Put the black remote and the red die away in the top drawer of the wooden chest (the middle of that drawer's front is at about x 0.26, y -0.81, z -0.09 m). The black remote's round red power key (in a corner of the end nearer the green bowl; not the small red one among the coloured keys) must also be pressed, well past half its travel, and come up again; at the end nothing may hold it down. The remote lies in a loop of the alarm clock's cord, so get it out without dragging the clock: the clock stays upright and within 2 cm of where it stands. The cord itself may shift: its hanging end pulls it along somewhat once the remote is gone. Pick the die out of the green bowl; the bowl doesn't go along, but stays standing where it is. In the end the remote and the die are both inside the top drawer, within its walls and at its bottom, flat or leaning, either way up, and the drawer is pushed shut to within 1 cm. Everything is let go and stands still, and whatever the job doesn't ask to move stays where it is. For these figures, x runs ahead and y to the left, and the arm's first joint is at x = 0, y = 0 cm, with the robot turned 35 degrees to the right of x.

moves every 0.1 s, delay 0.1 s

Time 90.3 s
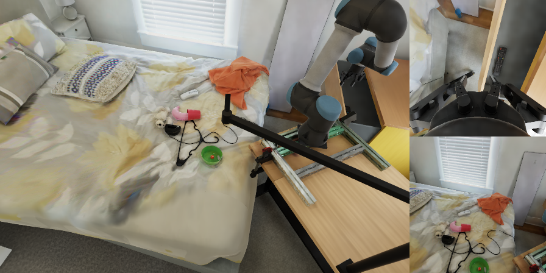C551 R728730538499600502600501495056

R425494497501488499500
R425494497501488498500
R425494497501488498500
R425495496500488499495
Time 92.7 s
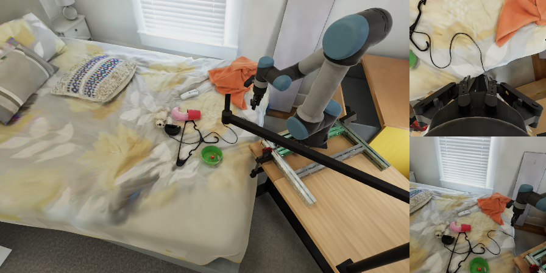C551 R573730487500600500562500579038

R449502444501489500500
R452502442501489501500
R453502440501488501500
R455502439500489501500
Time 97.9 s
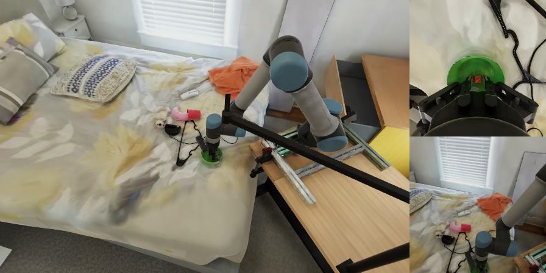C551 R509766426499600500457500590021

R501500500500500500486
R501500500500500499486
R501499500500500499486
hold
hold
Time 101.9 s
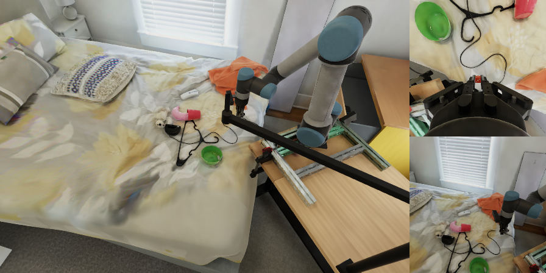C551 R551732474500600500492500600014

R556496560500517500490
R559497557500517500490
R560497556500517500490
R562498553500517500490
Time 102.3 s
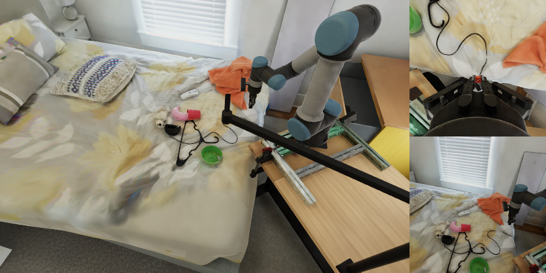C551 R572731495500600500514500599014

R563498552500517500490
R565498549500517500490
R566498548500517500490
R568498546500517500490
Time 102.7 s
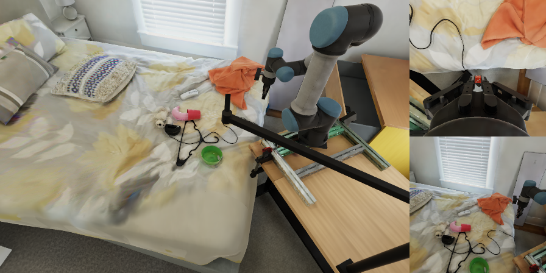C551 R595730514500600501535499594014

R569499545500518500490
R570499542500518500490
R570500540500518500490
R572500538499518501490
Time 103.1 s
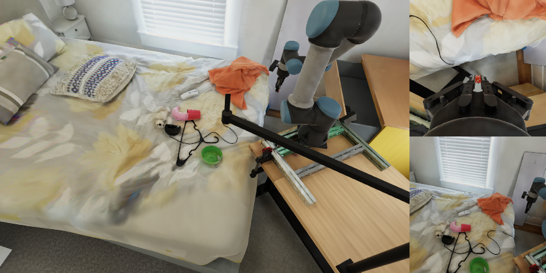C551 R620729530500600501555499583014

R573501537499518501490
R575501534500518501490
R575501532500518500490
R576502529500518500490
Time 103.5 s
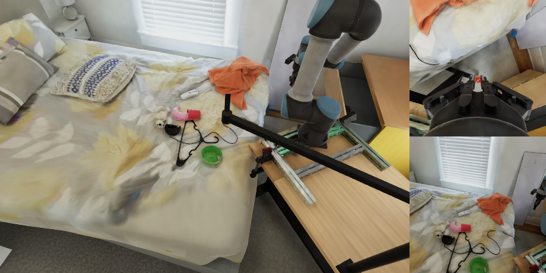C551 R648729543500600502573499568014

R576502529500518500490
R577503526500518501490
R578502524500518501490
R579503522499517501490
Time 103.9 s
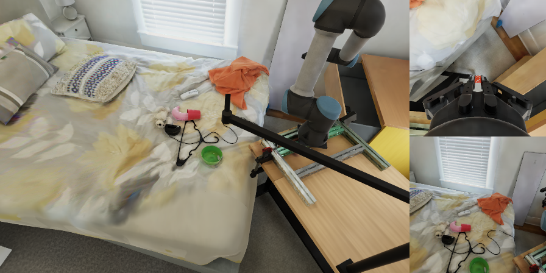C551 R676728553500600502586499550014

R579503521500517501490
R579504521500517501490
R579504520500518501490
R579504520499518500490
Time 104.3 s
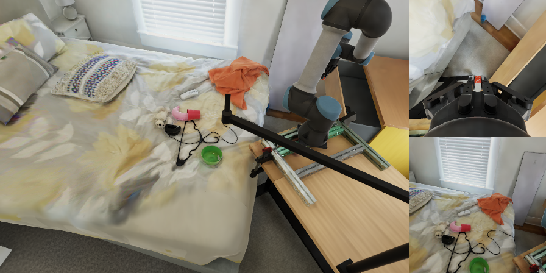C551 R705729561500600503595499531014

R579504520500517500490
R578504520500517501490
R579504520500517501490
R579504520500518501490
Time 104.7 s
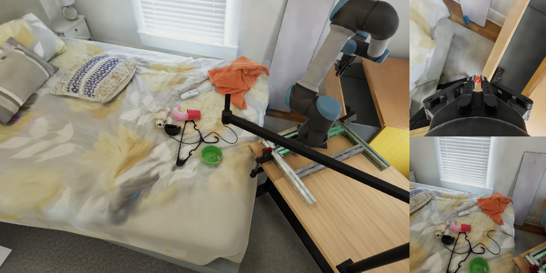C551 R734729568501600503600499509014

R579505520500518501490
R577511519500518501490
R575516519500519501490
R562533516500515501490
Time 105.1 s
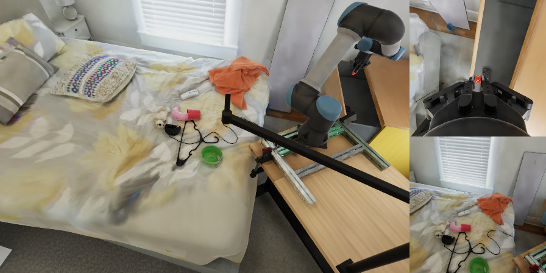C551 R763730575501600503599499487014

R551545513500512501490
R530566507499506501490
R519576504
R506586500
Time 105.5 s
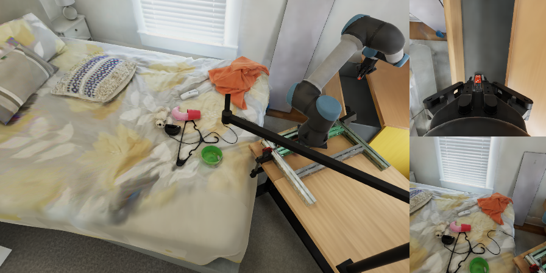C551 R780747579501600503596500474014

R503586499
R500586498
R500585499
R499572499
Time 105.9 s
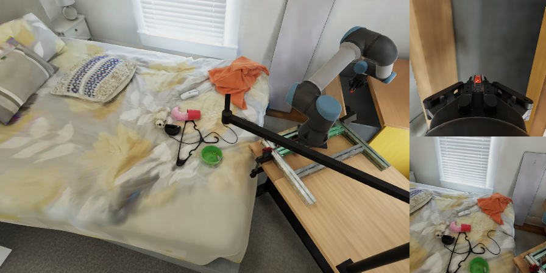C551 R782776579501600502596500474014

R499560498
R499539498
R499529499
R499518499
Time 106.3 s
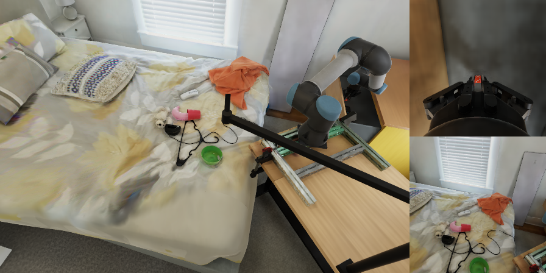C551 R782795579501600502596500473014

R499515499
R498510499500500500518
R498507499500500500518
R498505498500500500518
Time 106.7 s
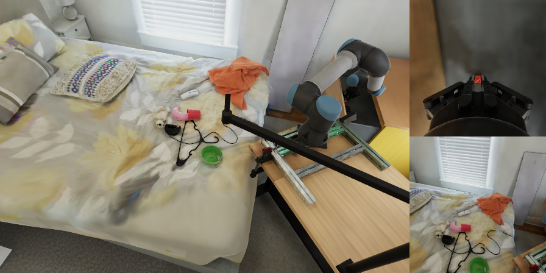C551 R782798579501600502596500473019

R498505498500500501509
R498505498
R499503499
hold
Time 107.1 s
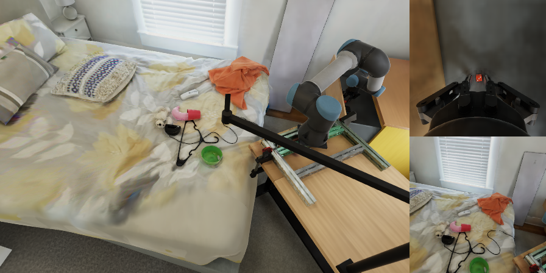C551 R781799579501600503596500473032

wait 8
R500494500
R500488500
R500471500
R501457501
R502438501
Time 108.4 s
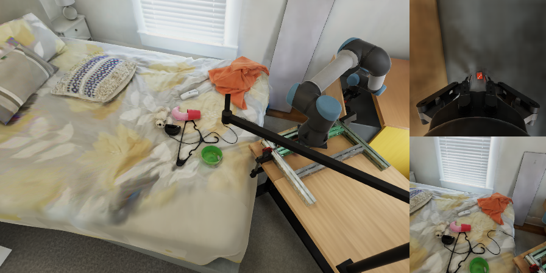C551 R781795579500600502596501473032

R502428502
R502421502
R502421502
R495425504500500498500
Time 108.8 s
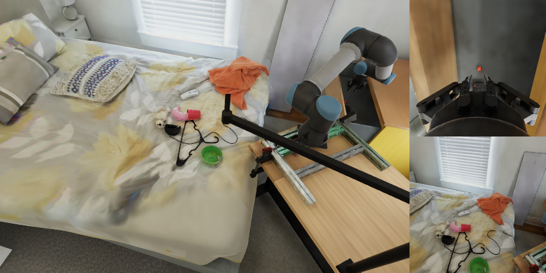C551 R781771579500600502596501473032

R488429505500500497500
R477443509499500492486
R471454511498500488486
R474470510498500488484
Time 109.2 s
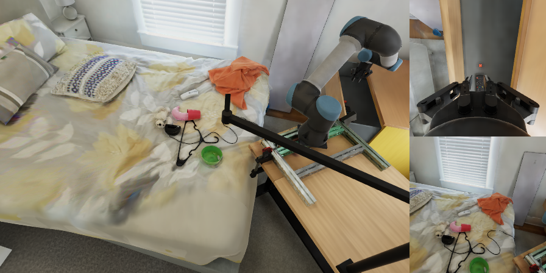C551 R776750580505600501596495473025

R482478508499500492500
R492488505500500496500
R496491504
R500493502
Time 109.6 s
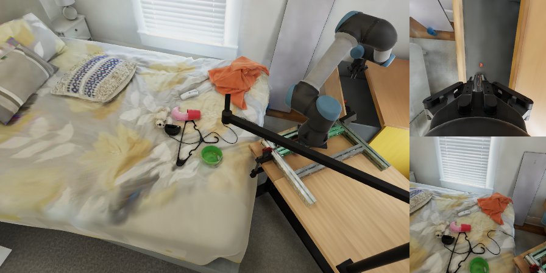C551 R770745582514599499596487474015

R500494502
R499494502
R499495501
R500497501
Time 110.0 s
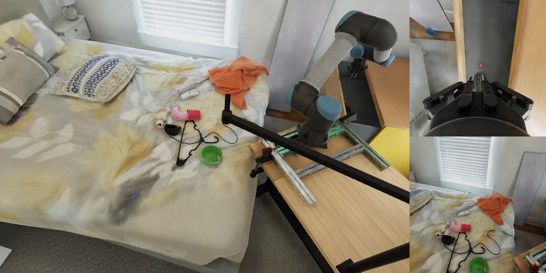C551 R770744583514599499595486474015

hold
hold
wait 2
R495502501499500497500
R490503502498500494500
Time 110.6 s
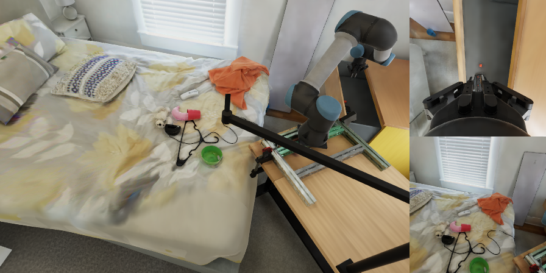C551 R770743583515599499595485474015

R477507506496500485495
R469509509494501478495
R456513512492501468489
R451515514491501464494
